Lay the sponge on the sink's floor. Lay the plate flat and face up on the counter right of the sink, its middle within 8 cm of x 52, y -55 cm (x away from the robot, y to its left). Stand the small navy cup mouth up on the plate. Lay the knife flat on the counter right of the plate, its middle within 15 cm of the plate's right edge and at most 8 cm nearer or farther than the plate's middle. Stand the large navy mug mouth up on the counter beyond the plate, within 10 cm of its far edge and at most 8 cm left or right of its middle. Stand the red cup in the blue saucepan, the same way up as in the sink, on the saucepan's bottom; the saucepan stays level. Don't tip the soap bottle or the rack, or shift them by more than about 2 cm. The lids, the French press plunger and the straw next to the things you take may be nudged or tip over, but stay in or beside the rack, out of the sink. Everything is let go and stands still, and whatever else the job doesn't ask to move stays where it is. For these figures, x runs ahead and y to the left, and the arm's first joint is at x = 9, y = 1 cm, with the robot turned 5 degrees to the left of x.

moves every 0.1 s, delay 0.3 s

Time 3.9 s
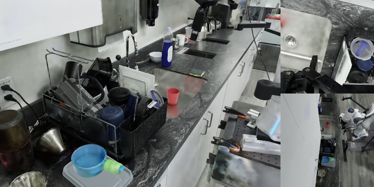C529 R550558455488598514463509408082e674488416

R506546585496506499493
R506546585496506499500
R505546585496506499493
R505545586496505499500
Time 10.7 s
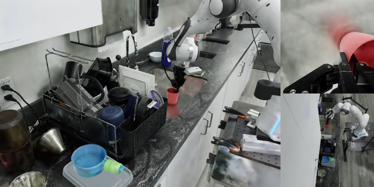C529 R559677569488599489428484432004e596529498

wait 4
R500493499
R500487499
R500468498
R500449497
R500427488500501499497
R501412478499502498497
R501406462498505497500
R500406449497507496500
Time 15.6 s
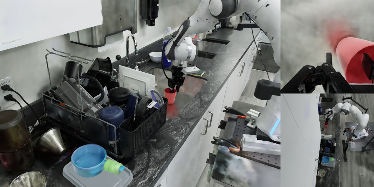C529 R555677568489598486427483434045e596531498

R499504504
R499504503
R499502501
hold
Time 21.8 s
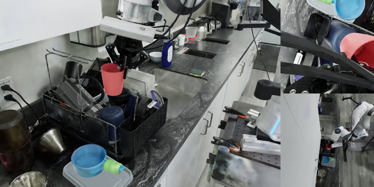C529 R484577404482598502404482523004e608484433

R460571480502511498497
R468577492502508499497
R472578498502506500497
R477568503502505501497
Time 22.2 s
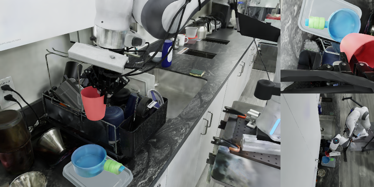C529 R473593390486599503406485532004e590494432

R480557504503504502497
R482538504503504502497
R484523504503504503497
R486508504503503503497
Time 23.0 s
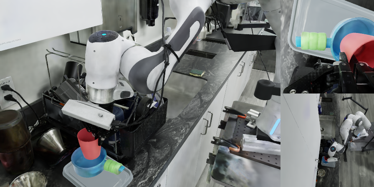C529 R468624387487599503407487534004e575509430

R492498505502503501497
R495500504
R498501502
hold
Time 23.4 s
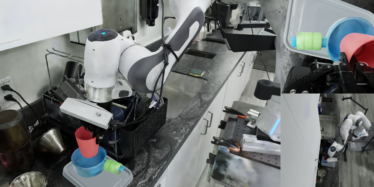C529 R466623388485599504408485535004e575509430

hold
R502499501
R502499500
hold
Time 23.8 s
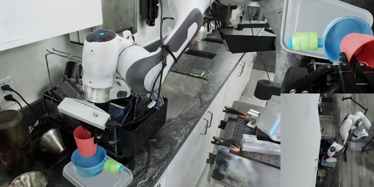C529 R465623389485599505408484537004e574510430

hold
R501504500
R501509500
R500523500
R499535500
R497541499
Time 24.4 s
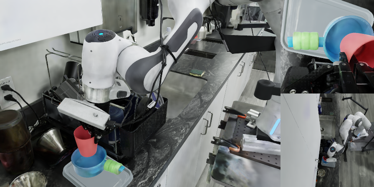C529 R465624389486599506408485537004e574511429

R495541497
R493531497499500503497
R493522497499500503497
R493511497498500503497
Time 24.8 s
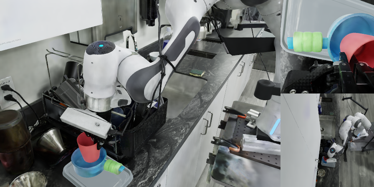C529 R467634390488599507408486537004e571514429

R493504496498499503497
R494501497498499503525
R495502497498499502525
R495502497498499502522
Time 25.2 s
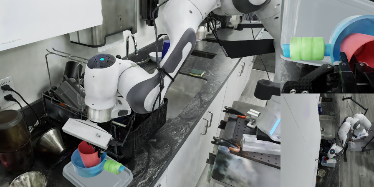C529 R466639390488599507408486537004e569517428

R495502498498499502513
R496502498
R498502499
hold
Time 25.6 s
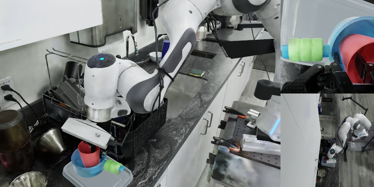C529 R466639389487599507408485537029e569518428

hold
hold
hold
hold
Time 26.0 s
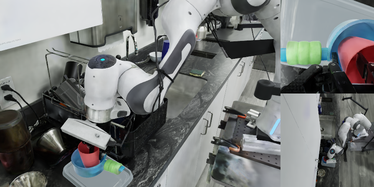C529 R465640389486599506408484537029e569518428

hold
hold
hold
hold
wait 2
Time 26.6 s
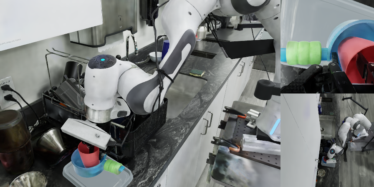C529 R465640389486599506408484536029e569518428

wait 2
R501492501
R501486501
R501466501
R502449500
R505427500
R510412500
R517407506503501496500
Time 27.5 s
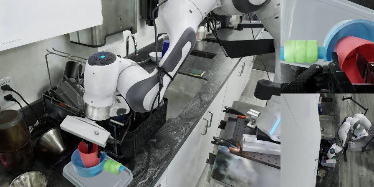C529 R463634389483598506408482536029e571515428

R523408511505500494500
R532421520509499491500
R538433526512498489500
R548451537517498486500
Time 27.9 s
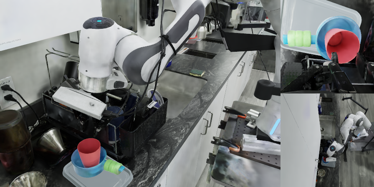C529 R463612390483598507408482536029e577507429

R555464545521497484500
R560479553526496483494
R563490559529495483494
R560500557527496484494
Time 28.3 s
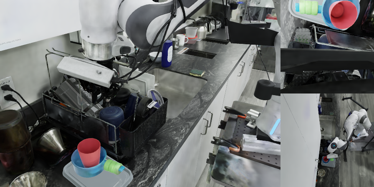C529 R474590401495597522406488531029e586497428

R556505555525496486500
R544512548519497490500
R536517544514497493500
R526515533509498495500
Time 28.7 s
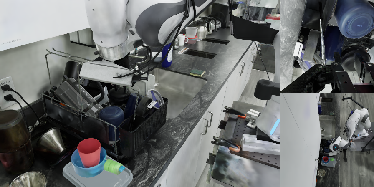C529 R490590417509588547403496525021e590494427

R518511524505499498500
R510504513
R506499507
R504495505
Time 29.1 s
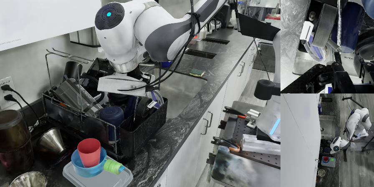C529 R497596427514582556403501523021e591493427

R504494504
R503495503
R503497502
hold
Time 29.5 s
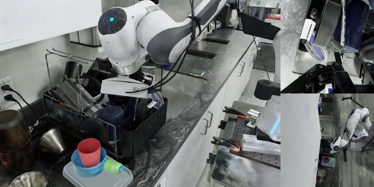C529 R498597429514581557403501523021e592493428

hold
R499502500
R498502500
R498501499
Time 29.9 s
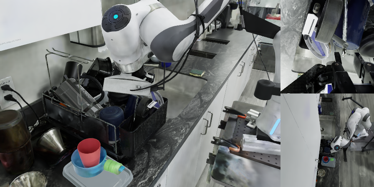C529 R499596429513581557402500522021e594492428

R498501499
R498501499
R498501499
R498501499
R498501499
R499505502
R499509504
R500515509
R502520512
R503520512
R503518511
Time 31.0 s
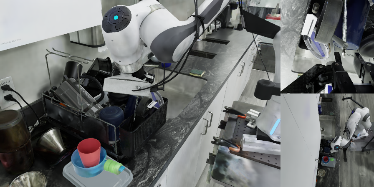C529 R499597430512581557402499522021e593492428

R503511507
R502506504
R502503501500500500479
R502502501500500500479
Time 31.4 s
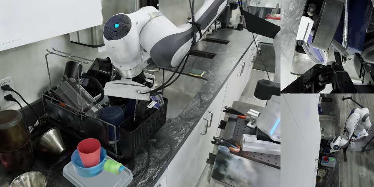C529 R499602433513581557403500522021e592493429

R502501501500500500483
R502501501500500500491
R502501501500500500491
R502501501500500500491
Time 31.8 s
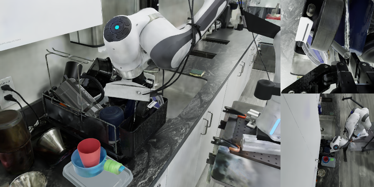C529 R499603434513581557403500522010e592493429

R502501501
R502501501
R502501501
R502501500
R501496504
R501491507
R500477514499501500491
R499463521497501500491
R498442523491500501491
R499425522486500502491
R501412519480499503491
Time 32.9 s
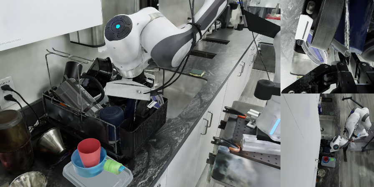C529 R499601436512581557403499523010e595491430

R503407515477498504491
R507418518477496503491
R510431523478495503491
R517453533480494501491
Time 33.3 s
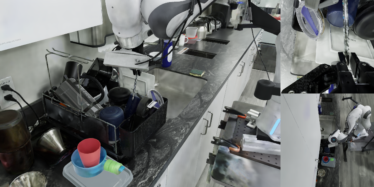C529 R499580444510589544403499525010e604485433

R522469541482494499491
R529486552483492498491
R533497559484491498491
R537504564485490498491
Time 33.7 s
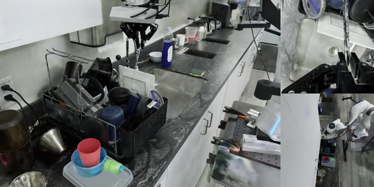C529 R503563456507596527403500523010e617480436

R538506565486489498491
R538507564487489497491
R537508563488488497491
R535509562490487497491
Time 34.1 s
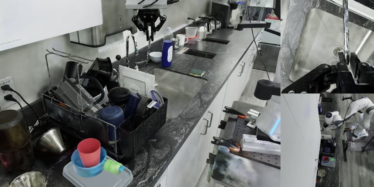C529 R512564476509598517402506518010e622479439

R534511562490486497491
R532514562492486496491
R530517563492486496491
R528520565494485495491
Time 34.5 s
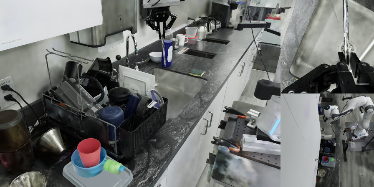C529 R529569502513599508401513508010e624479443

R528521568495484494491
R527522571497483493491
R527522573499483492491
R527523575501482491491
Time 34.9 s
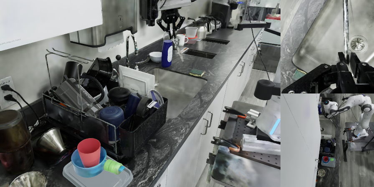C529 R540575520517598505401517497010e623480447

R527524575502482490491
R527524576502481490491
R527524577502481490491
R528524578502481490491
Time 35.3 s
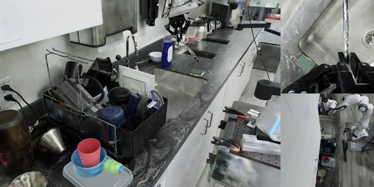C529 R555585543524597508405526482010e618483455

R529525579502482490492
R529525580502482490492
R528525581502482490492
R528525582502482490492
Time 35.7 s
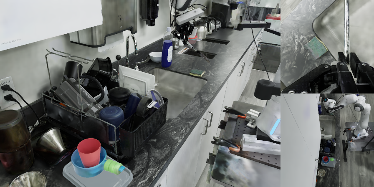C529 R567595564531594515412534468009e613487464

R528525583503482489492
R528525584503481489492
R528526584503481489492
R529526585503482489492
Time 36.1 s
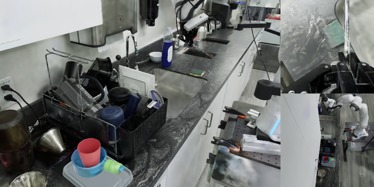C529 R580604585536591523421542456009e609495475

R529526586503482488492
R528528586503482489492
R527530587503482489492
R526536585503484490492
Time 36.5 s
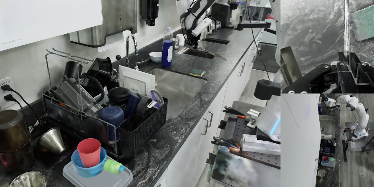C529 R593614607539587531432550446009e607505487

R525541583504485490492
R521547577503487491492
R517551572503489492492
R509547562503491494492
